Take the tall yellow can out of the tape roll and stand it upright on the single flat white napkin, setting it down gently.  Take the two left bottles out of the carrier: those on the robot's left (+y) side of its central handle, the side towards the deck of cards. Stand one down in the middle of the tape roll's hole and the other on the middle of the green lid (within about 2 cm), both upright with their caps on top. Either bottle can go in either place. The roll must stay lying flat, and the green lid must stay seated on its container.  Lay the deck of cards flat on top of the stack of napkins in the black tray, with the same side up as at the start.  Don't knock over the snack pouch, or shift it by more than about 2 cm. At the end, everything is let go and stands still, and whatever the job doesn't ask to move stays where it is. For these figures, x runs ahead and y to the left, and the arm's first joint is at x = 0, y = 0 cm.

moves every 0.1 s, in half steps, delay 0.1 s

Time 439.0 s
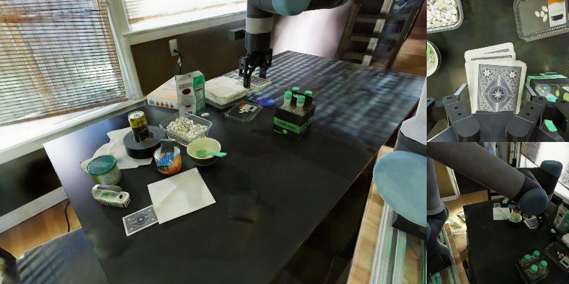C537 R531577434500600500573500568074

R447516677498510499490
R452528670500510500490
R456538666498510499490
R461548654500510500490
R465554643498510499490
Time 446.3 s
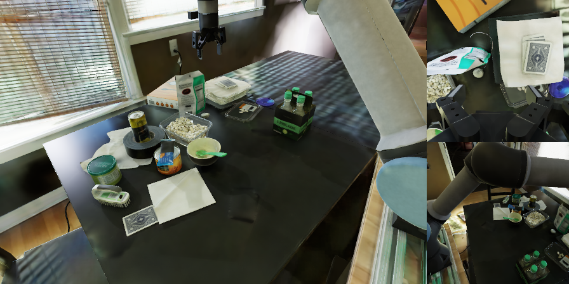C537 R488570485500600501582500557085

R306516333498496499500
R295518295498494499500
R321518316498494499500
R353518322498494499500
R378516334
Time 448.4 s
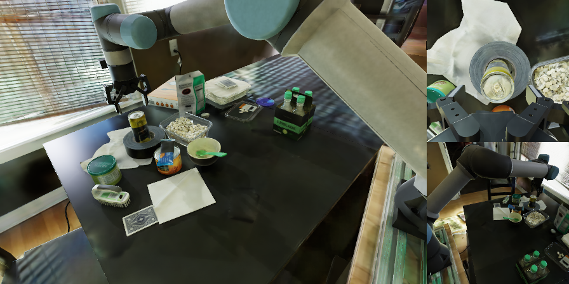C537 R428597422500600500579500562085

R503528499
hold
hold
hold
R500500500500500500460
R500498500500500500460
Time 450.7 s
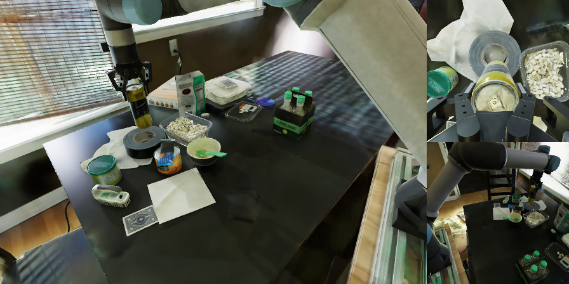C537 R435578419500600499579500562054

R499490502
R499490502
R499490502
R499492502
R499494502
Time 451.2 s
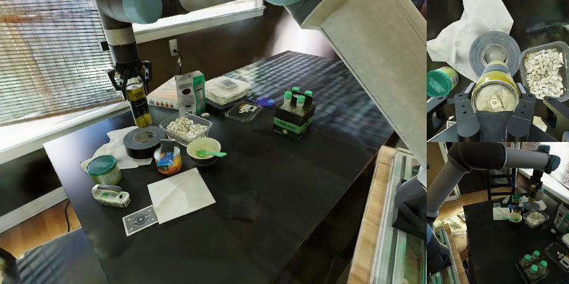C537 R435578419500600500579500562054

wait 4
R501498492
R510496469500502500490
R523492436500506500490
R536490403500508500490
R552490374500510500490
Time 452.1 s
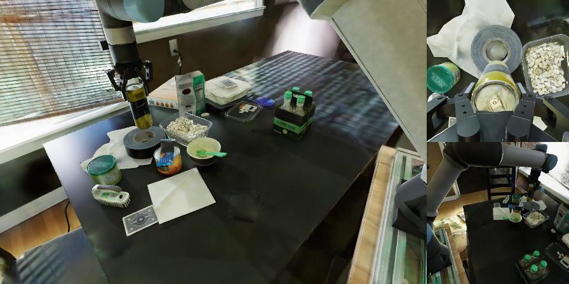C537 R437576412500600500580500560054

R569494357500510500490
R587498345501512498490
R598504343500512500490
R606512346500512500490
R607516359500512500490
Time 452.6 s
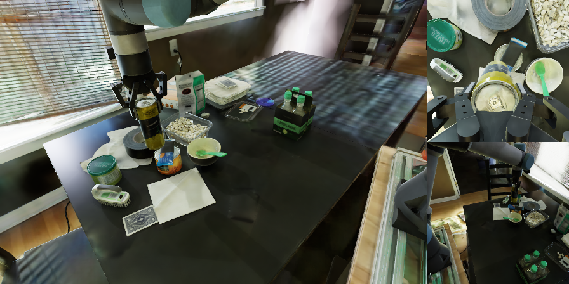C537 R455575380500600500585500553054

R597518379500510500490
R580518407500508500490
R551514441
R524508473
R506504491
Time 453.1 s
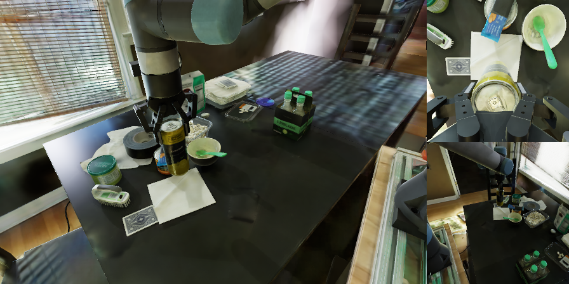C537 R473578358500600500588500547054

R501504498
R501504498
R501504498
R501504498
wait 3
R497534501
R494604504
R497664503
R504654500
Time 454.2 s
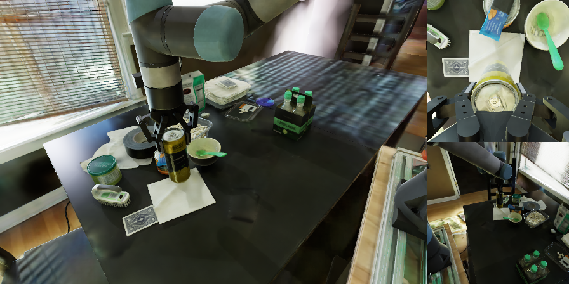C537 R473588358500600500588500547054

R507584498
R504524500
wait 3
R500502500
R500504500
R500506500
R500506500
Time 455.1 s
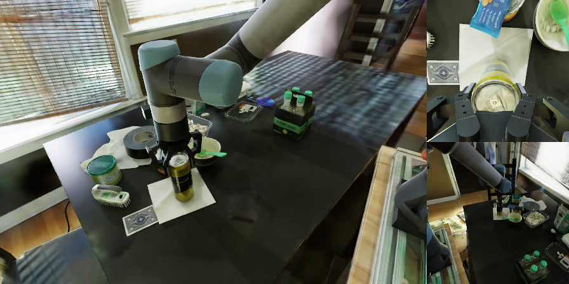C537 R473603358500600500588500547054

R500508500
R500508500
R500508500
R500506500
R500500500
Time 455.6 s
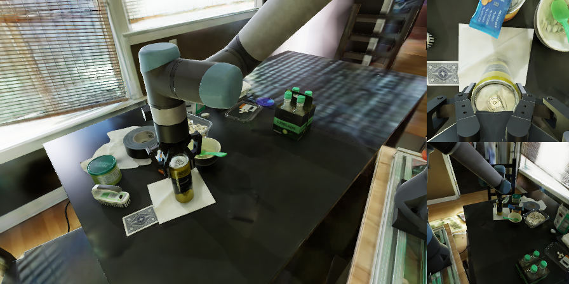C537 R473604358500600500588500547054

hold
hold
hold
R500500500500500500526
R500500500500500500526
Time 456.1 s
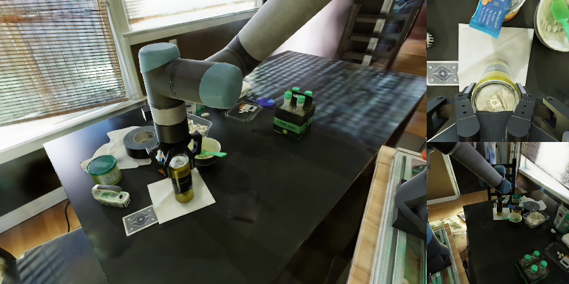C537 R473604358500600500588500547054

R500498500500500500526
R500498500500500500519
R500482500500500500508
R499464502
R501432503
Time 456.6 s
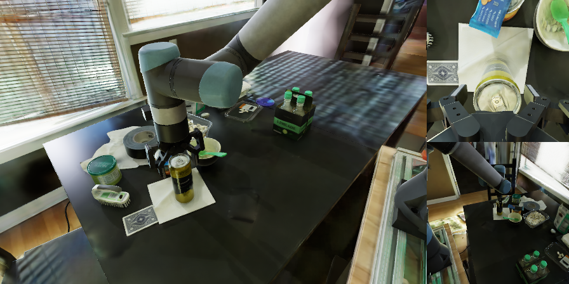C537 R473603358500600500588500547080

R502412505
R518406520501500503460
R534414535501500503460
R529448529500500500460
R512476513500500500473
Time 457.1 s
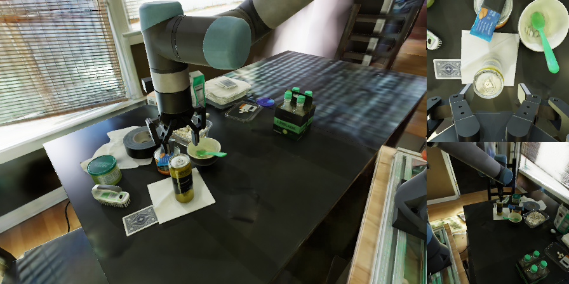C537 R477586362500600500588500547056

R500496500500500500487
hold
hold
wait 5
R504500512500504500500
R518498546500514500500
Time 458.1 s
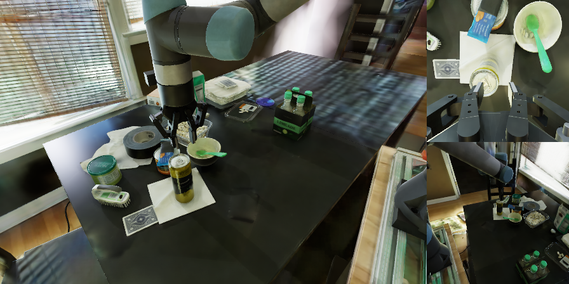C537 R478584363500600500588500547036

R542496594500530500500
R572492640500546500500
R602492673500560500500
R631490691500570500500
R659492696500576500500
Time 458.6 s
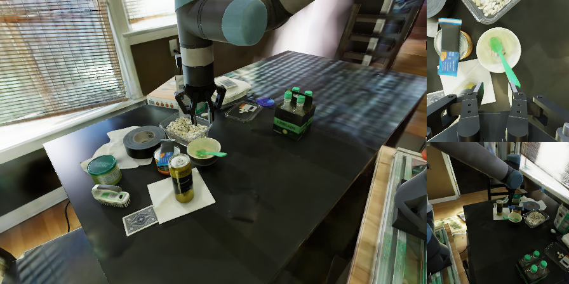C537 R492583389500600500598500518036

R683490690498580499500
R701490676498582499500
R710490654498580499500
R707492624500576500500
R694494598500568500500
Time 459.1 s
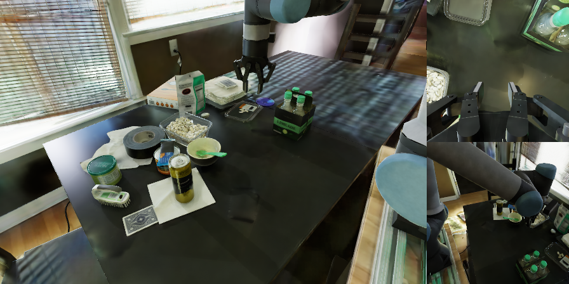C537 R534581429500600500590500457036

R668494570500558500500
R630496547500542500500
R580498525500526500500
R537500510500512500500
R510502502
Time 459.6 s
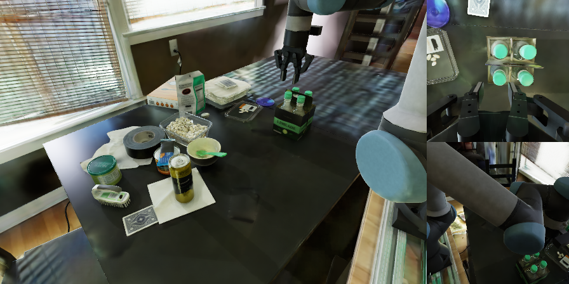C537 R565579443500600500570500428036

hold
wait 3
R500534500
R500594496
R499618491
R499580491
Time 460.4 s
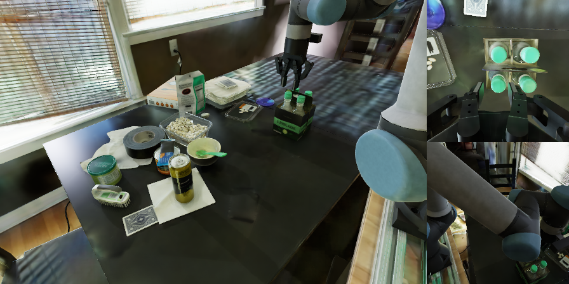C537 R566588442500600500569501427036

R499526497
R498504499
R498504499
R498504499
R498504499
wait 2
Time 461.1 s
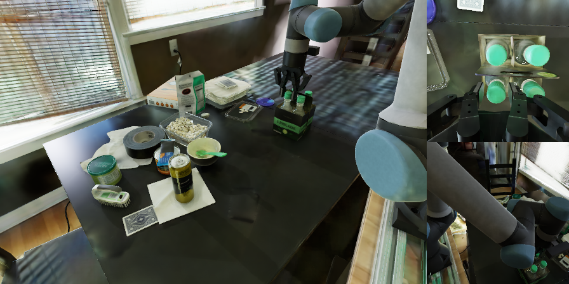C537 R565595442500600500569500427036

hold
R500500500500500500464
R500500500500500500464
R500500500500500500467
R500500500500500500476
R500500500500500500476
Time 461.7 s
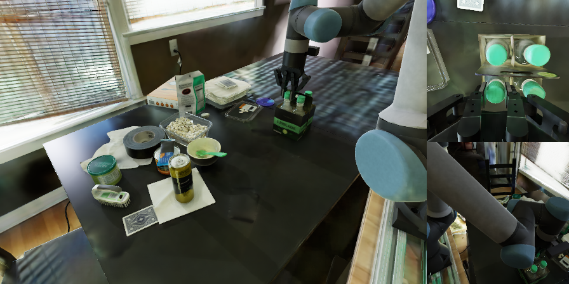C537 R565595442500600500569500427024

R500500500500500500476
R500480500
R500462500
R500426500
R501404503
R501376503
R501366503
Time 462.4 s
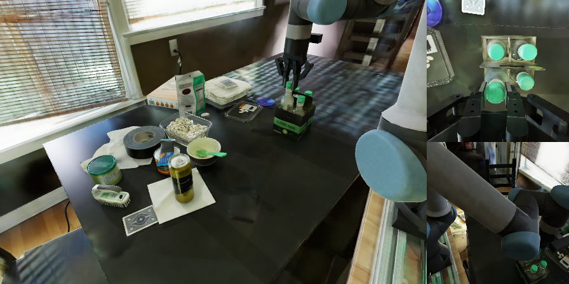C537 R565582441500600499569500427024

R479366505
R458374509
R431398512
R422416512
R445452508
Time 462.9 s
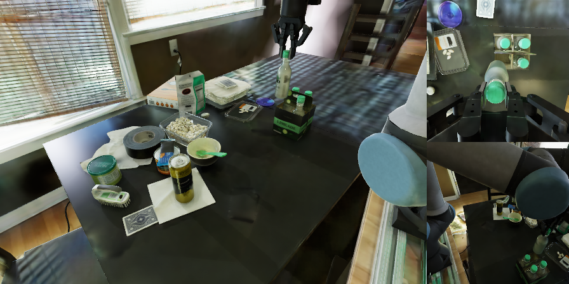C537 R557556443500600500569500427024

R477478504
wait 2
R492496503500498500490
R464494509500490500490
R422492519500478500490
R375492524500466500490
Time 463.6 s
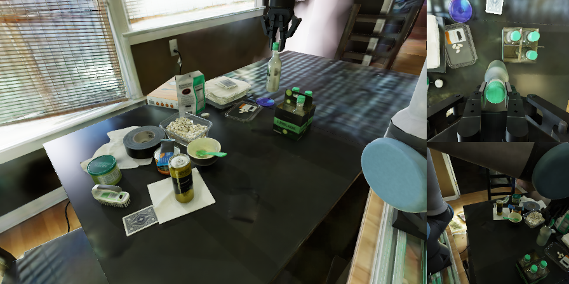C537 R548552445500600500571500430024

R332492522500456500490
R292498510500448500490
R259506491500442500490
R232516465500436500490
R219524434500434500490
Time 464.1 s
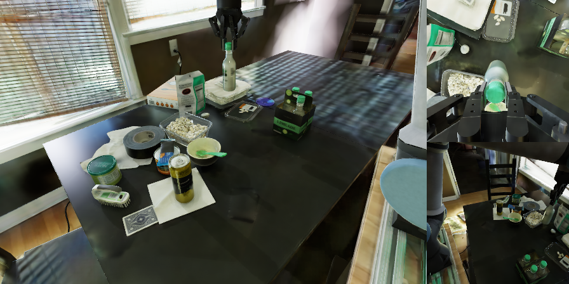C537 R505551447500600500592500461024

R211534399500432500490
R317526424500456500490
R322534402500456500490
R315540374500452500490
R334532387500458500490
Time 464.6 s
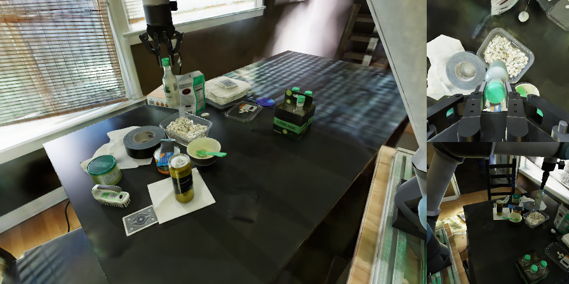C537 R454558428500600500600500502024

R355536378500462500490
R359542361500460500490
R326556313500450500490
R368548334501458498490
R406538368500468500490
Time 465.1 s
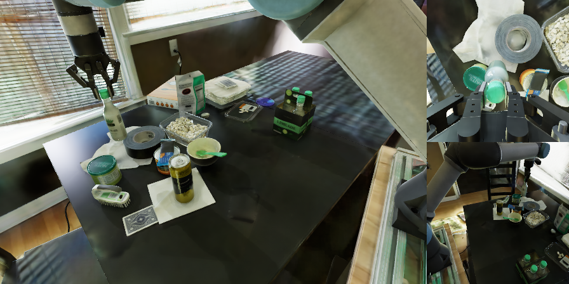C537 R417568394500600500593500537024

R445524416500480500490
R476512463500492500490
R493504491
hold
hold
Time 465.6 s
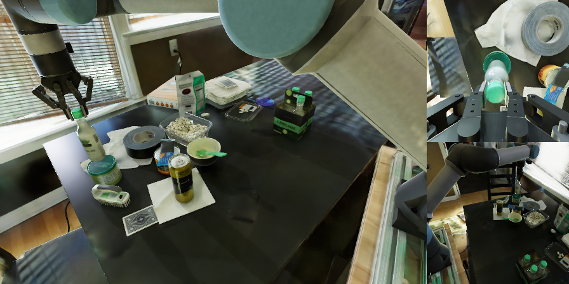C537 R407572380500600500588500547024

hold
R500512500
R501534503
R500544504
R501532503
R501512503
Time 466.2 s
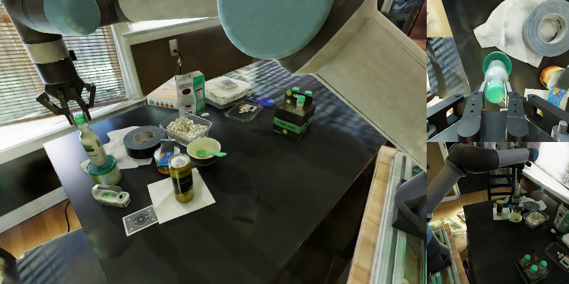C537 R407577380500600500588500547024

hold
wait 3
R499502502
R500504500
R500506500
R500506500
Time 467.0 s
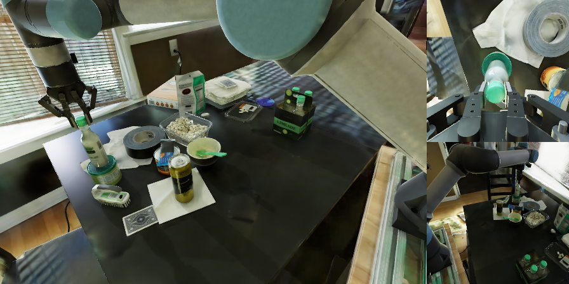C537 R407578380500600500588500547024

R500500500
hold
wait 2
R500500500500500500522
R500500500500500500522
R500498500500500500522
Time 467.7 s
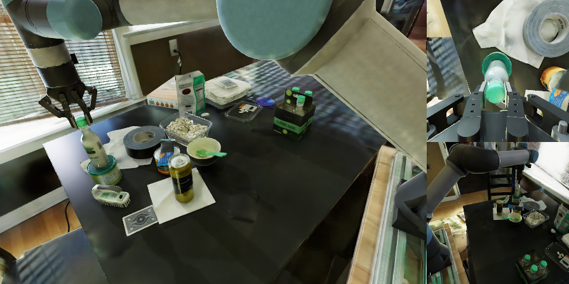C537 R407578380500600500588500547028

R500498500500500500514
R500484500
R500472500
R504448500
R510432497
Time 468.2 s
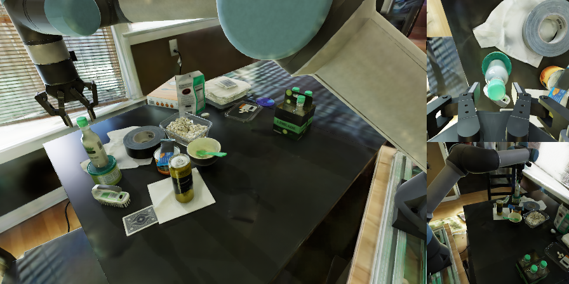C537 R408576380500600500588500547046

R528424494
R545428490
R535450492
R516472498
R499488502
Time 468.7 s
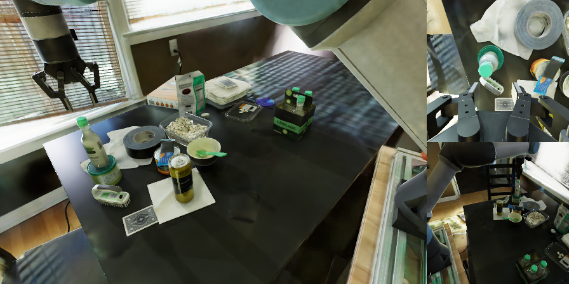C537 R414564379501600500588500547046

R500492500
R500492500
R500494500
R500494500
R500496500
hold
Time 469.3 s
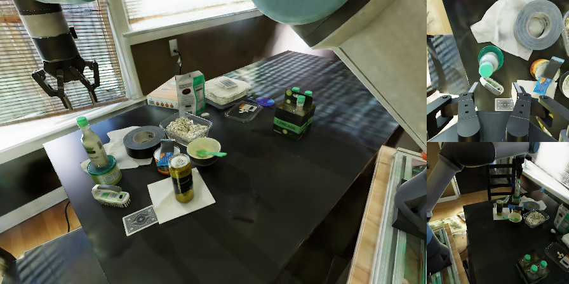C537 R414563379500600500588500547046

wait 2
R505498509
R520498536500506500500
R546498574500516500500
R576502612500524500500
R608504639500532500500
R639504660500536500500
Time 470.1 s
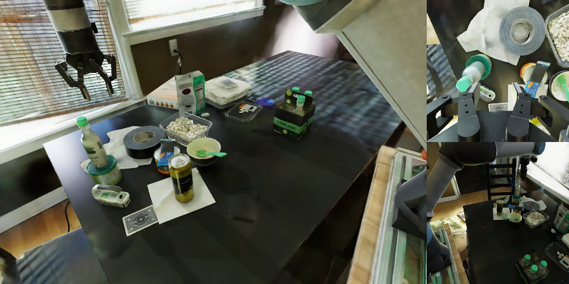C537 R423563393500600500593500538046

R671506671500542500500
R700510669500546500500
R725514660500552500500
R746520640500554500500
R762526616500556500500
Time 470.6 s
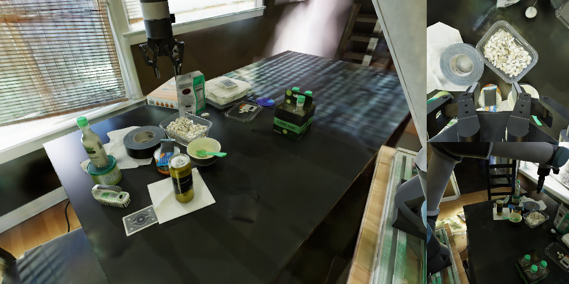C537 R466565430500600500600500504046

R771530587500556500500
R769534559500556500500
R762538528500554500500
R745540500500552500500
R726540477500550500500
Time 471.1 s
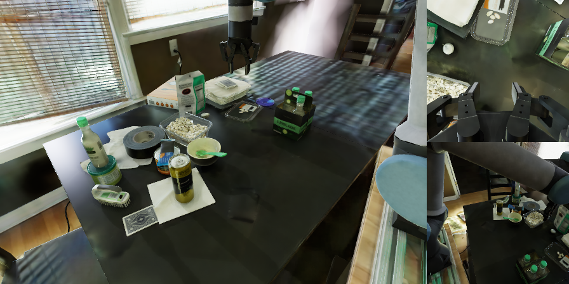C537 R526572446500600500592500461046

R698542460500546500500
R671540449500542500500
R639536447500536500500
R608532450499530502500
R578526460499522502500
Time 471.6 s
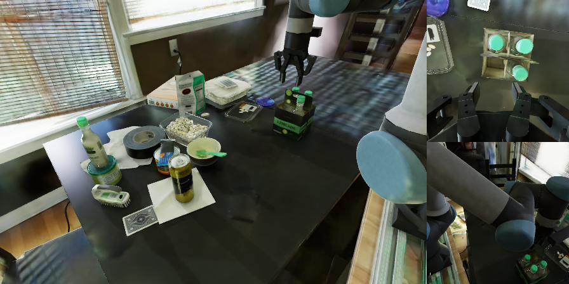C537 R566580436500600500574500433046

R545516473500514500500
R520508488
R504504495
hold
hold
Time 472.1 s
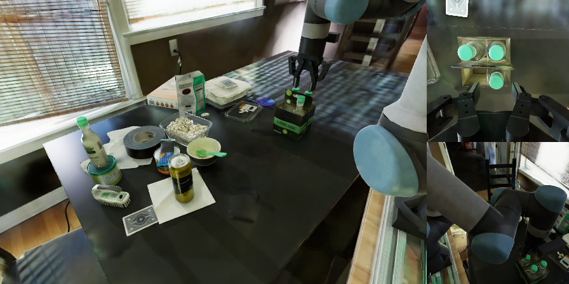C537 R574583432500600500569500427046

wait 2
R499526502
R499572502
R500592500
R499562497
R501522498
hold
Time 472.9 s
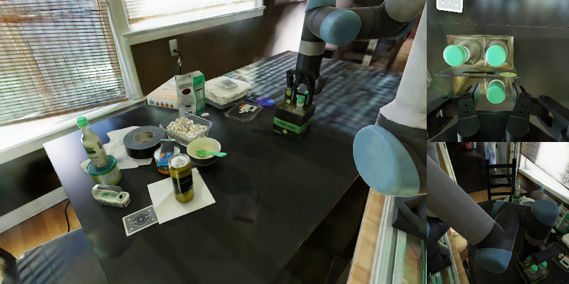C537 R574595432500600501569500427046

hold
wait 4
R498500499500500500460
R498500499500500500460
R500500500500500500460
R500500500500500500471
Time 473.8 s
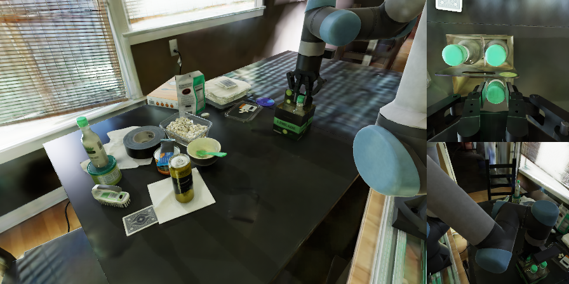C537 R574595432500600500568500427026

R500500500500500500476
R500500500500500500476
R500482500500500500476
R500464500
R500432500
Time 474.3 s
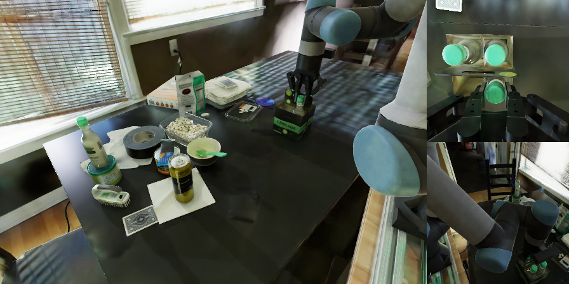C537 R574594432500600500568500427024

R499412502
R499386504
R500374504
R497366501
R496368500
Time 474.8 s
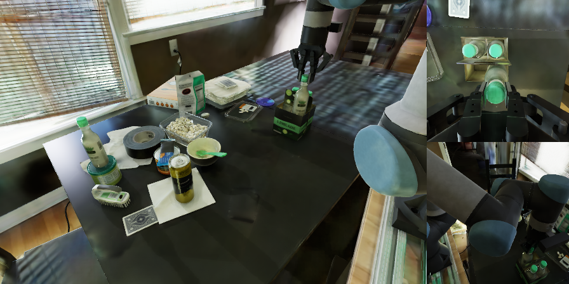C537 R574573432500600499568499427024

R475386486
R458404475
R464444477
R484472492
R499492502
